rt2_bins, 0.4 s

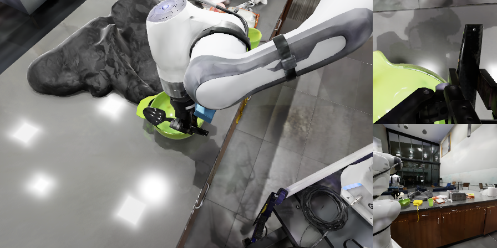R 334 467 169, -14 -8 -99, -57 82 1, 20. Camera 36 618 746, 47 -21 -86, -43 -90 -1

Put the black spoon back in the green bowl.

0 140 100 121 106 155 100 254
